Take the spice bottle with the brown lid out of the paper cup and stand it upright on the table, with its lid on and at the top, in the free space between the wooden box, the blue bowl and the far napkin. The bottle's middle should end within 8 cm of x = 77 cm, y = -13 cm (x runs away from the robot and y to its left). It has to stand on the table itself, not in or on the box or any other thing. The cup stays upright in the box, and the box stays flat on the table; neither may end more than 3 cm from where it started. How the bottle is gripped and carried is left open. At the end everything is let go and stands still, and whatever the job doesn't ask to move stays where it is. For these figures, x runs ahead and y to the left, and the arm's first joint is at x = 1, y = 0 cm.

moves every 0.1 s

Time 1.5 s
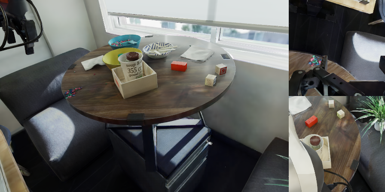C536 R395541383467594499420472553089e339453296

R511500501501496499484
R521501502502492498484
R536501504504487497487
R548500506505483496500
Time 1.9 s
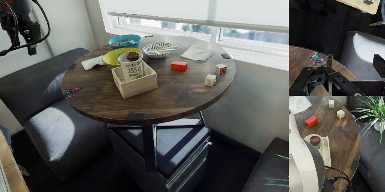C536 R400541383469595499416472546072e340452297

R547500507505484497500
R550500508504483496500
R552500509504482496500
R550500509504482496500
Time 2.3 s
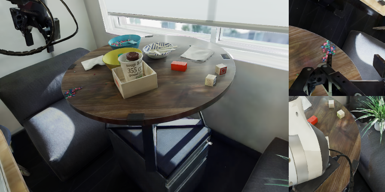C536 R412542384472596500409473531072e346450302

R552500510505482495500
R554500510505481495500
R551499509505482495500
R552499509504481495500
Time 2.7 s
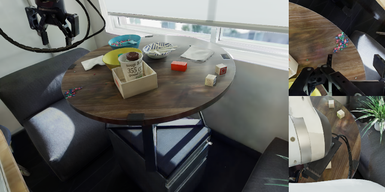C536 R426542385476597500404476513072e353449308

R554500510505480495500
R551500510504481495500
R553501510504481495500
R554501509504481495500
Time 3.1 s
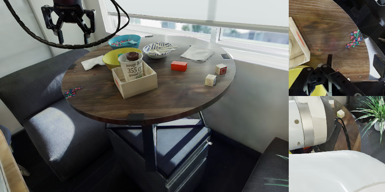C536 R439542387479598502402479494072e359449314

R552501509504482495500
R554501509505481495500
R555502510505480495500
R551502511505482495500
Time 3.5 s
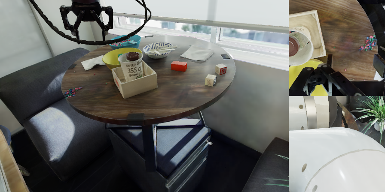C536 R452543387484599502404485476072e365450321

R552503512506482496500
R553504513506481496500
R551504512506482496500
R550506511506483496500
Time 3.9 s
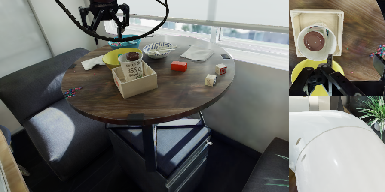C536 R465544389487599504410490458072e371452327

R546506510506485497500
R541506509505487497500
R537505508505489497500
R528503508504492498500
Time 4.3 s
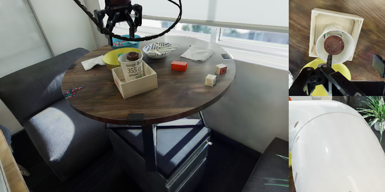C536 R474547390489599506416493447072e377454332

R524502507503494499500
R521502506503496499500
R519502506503498499500
R518503505502498499500
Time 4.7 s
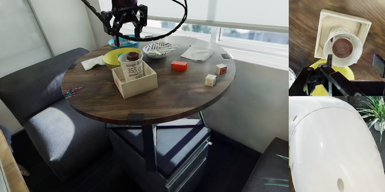C536 R478548391489599506417495444072e379456335

R517503505
R517503505
R517502505503499500500
R515501504503499500500
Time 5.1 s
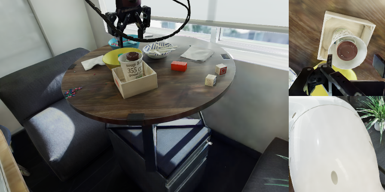C536 R481549391489599506418495443072e381457337

R512500503
R509499503
R507498503
R507498503
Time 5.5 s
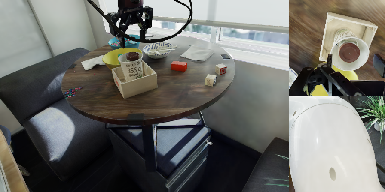C536 R482549391489599507418495443072e382458337

R506498503
R506499502
R504500501
R502500501
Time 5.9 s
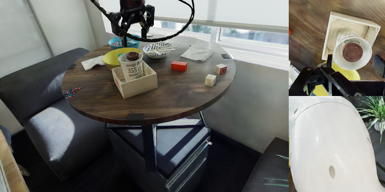C536 R484549392490599508418496443072e383458338

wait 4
R498499499
R498499499
R498499499
hold
hold
R495504501
R491509502
R489515502
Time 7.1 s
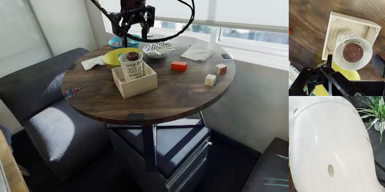C536 R484550392489599508418496442072e383458338

R487520503
R490518504
R493517505
R495515505
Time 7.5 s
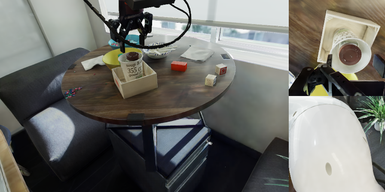C536 R481554392487599507419494442072e383458338

R496514505
R497514505
R497514505
R498513505
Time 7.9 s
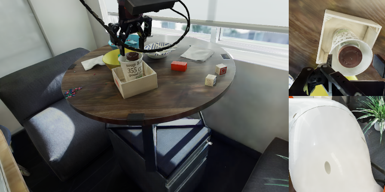C536 R480556392487599507419494442072e383458338

R498512505
R499510505
R499509505
R499507505
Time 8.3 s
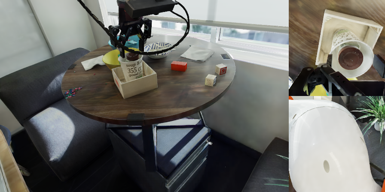C536 R480558392487599507418494443072e383459339

R499506505
R499506505501500498460
R499506504501500498460
R499505503500500498460
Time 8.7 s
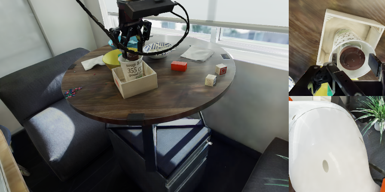C536 R480559393488599508418495442053e383459339

R499503502500500499460
R499501501500500499460
R499500500500500499460
R499500499500500500460
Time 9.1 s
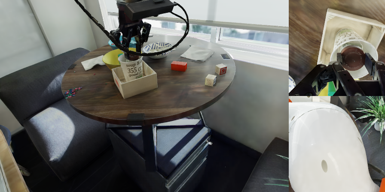C536 R481559393489599508418496442044e383459339

R498500499500500500460
hold
hold
hold
hold
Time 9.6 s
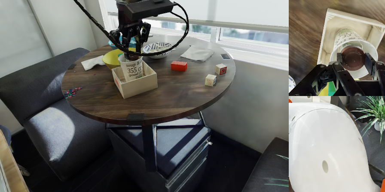C536 R480559393490599509418496442044e383458338

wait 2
R499497499
R498493499
R498486499
R498479498
R499468498
R499459497
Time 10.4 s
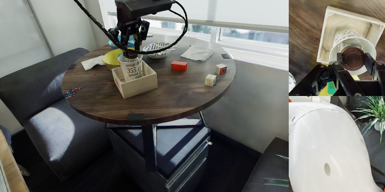C536 R479557394489599509419497442044e382458337

R501449497
R502442497
R504439497
R505439496
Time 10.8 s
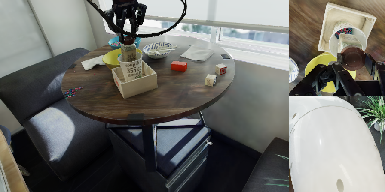C536 R478543394489599510419497441044e379456335

R505447496497502500490
R506456495497502500490
R506470495497502500490
R507481495497502500490
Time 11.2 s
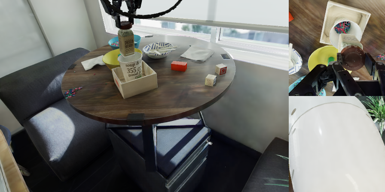C536 R478533394490599510419498441044e378455333

R507488494497502500490
R506490494497502500490
R506490494497502500490
R506490495497502500490
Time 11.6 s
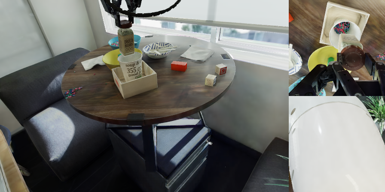C536 R478533394490599510419497441044e378455333

R506491496
R506494497
R505498499
R504502500
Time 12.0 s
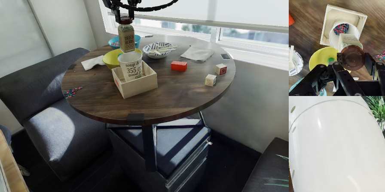C536 R479530393490599508418496442044e379455334

R503503501
R501503501
hold
hold
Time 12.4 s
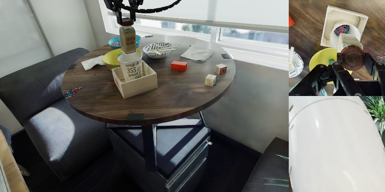C536 R480531393490599507418496442044e380456334

R499498500
R499498500
R499499500
R498499500
R498499500
R498499500
R498499500
R498499500
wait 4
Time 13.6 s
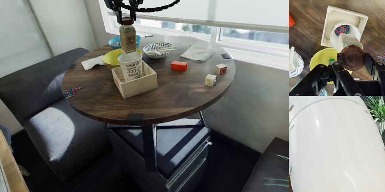C536 R480530393490599507418496442044e379456334

hold
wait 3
R506501508
R512500516499500499490
R522500527498500498490
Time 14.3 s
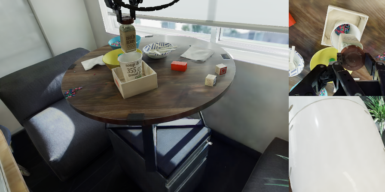C536 R480530393490599508419496442044e379456334

R532501537497500497490
R535504540497501497490
R538511543497501497490
R540516544497501498490
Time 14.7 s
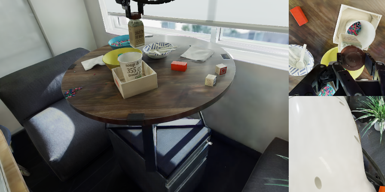C536 R488530403494600505419498441044e386461342

R540518544496502498490
R539526541496502498490
R537533538497502497490
R535539535497501497490
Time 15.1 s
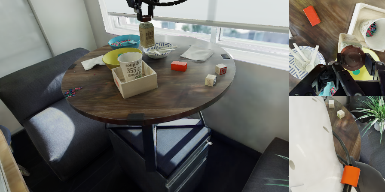C536 R495534412497600501419498442044e393469351

R530544528498501498490
R527548523499502497490
R524545518500502497490
R520543513501502498490
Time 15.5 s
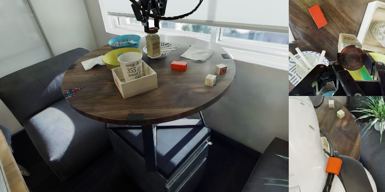C536 R500548418499600497419497441044e398477357

R515538509
R512534507502502499490
R510526506503502499490
R508524505503502500490
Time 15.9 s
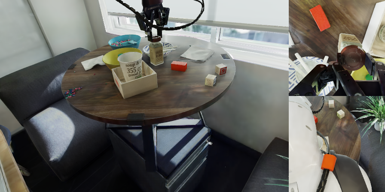C536 R502556419500600496419497441044e400480359

R507522505503502500490
R506521504503502500490
R506521505503502500490
R505520505503502500490
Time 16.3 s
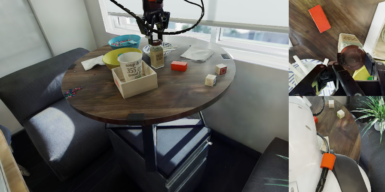C536 R502559419500600496419497442044e400480359

R505519505503501500490
R505519505503501500490
R505519504503502500490
R506516504503502500490
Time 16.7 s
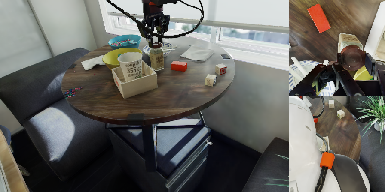C536 R502562419500600496419497442044e400481359

R506514504503502500490
R506511505503501500490
R505510505503501500490
R505510505503501500490
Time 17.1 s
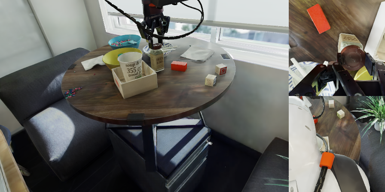C536 R502563419500600496419498442044e400481359

R506510504503501500490
R505509503503502500490
R504507502
R502503501
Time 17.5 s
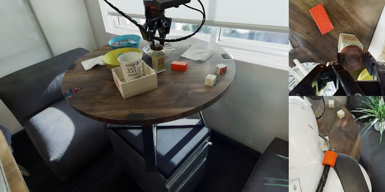C536 R504564419500600499418499443044e401481359

R500503502
R499503502
R499503501
R499503501
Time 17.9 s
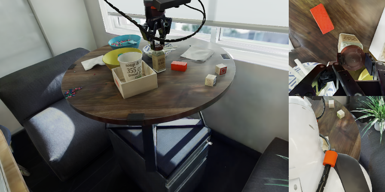C536 R504564420500600500418500443044e401481359

R499503500
R499502500499499500540
R499502500499499500540
R499501500499499500540
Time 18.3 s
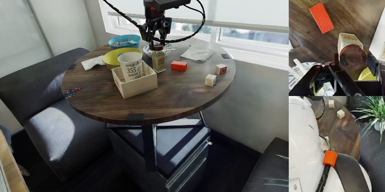C536 R503566420499600499418499443057e401482359

R500498499499500500536
R501487498500500499526
R502477498500500499517
R500461497500500499507
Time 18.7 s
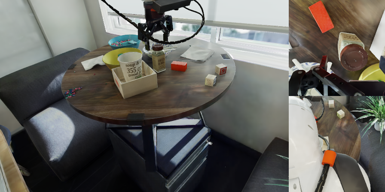C536 R504566421500600499418499443089e401482359

R498447495
R490440488
R484437482
R481446477
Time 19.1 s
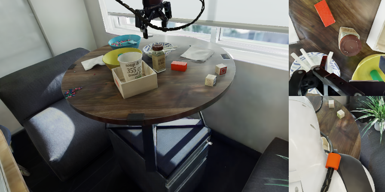C536 R502553421500600502418501442088e400478357

R479456475497500501500
R482472478496500501500
R485483481496500501500
R489490485496500500500
